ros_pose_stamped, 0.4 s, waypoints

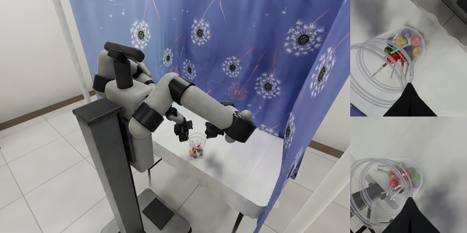R 353 -179 146, 0 42 -91, 67 -67 -31, 0. L 278 -92 142, 25 -23 -94, -59 74 -33, 0. Camera -353 -539 814, 63 54 -56, 65 -76 0
right_pose: {position: {x: 0.3526, y: -0.1787, z: 0.1457}, orientation: {x: -0.912, y: -0.351, z: -0.078, w: 0.198}}
right_gripper: {position: 0.0000}
left_pose: {position: {x: 0.2780, y: -0.0919, z: 0.1418}, orientation: {x: -0.330, y: 0.928, z: -0.150, w: 0.081}}
left_gripper: {position: 0.0000}

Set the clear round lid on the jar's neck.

right_pose: {position: {x: 0.3437, y: -0.1711, z: 0.1354}, orientation: {x: -0.909, y: -0.356, z: -0.085, w: 0.202}}
left_pose: {position: {x: 0.2802, y: -0.0901, z: 0.1327}, orientation: {x: -0.331, y: 0.924, z: -0.161, w: 0.100}}
